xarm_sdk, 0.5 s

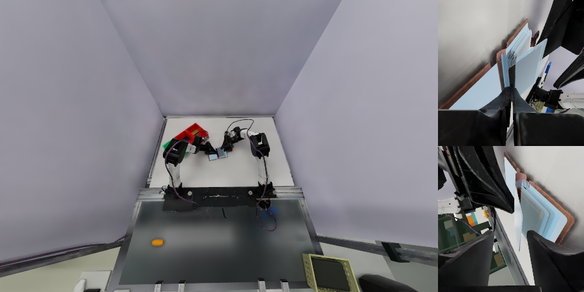R 350 -28 52, -22 89 -41, 8 -40 -91, 44. L 331 30 25, 16 -87 -46, 10 -45 89, 3. Camera -162 13 954, 51 -1 -86, -1 -100 0
right.set_servo_cartesian([350.3, -28.0, 51.8, -114.1, 1.0, 13.7])
right.set_gripper_position(436)
left.set_servo_cartesian([331.4, 29.8, 25.5, 117.3, 1.0, 10.8])
left.set_gripper_position(27)

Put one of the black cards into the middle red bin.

right.set_servo_cartesian([347.4, -16.7, 48.3, -114.2, 0.8, 14.1])
right.set_gripper_position(440)
left.set_servo_cartesian([332.2, 30.2, 26.6, 117.4, 0.6, 11.0])
left.set_gripper_position(0)
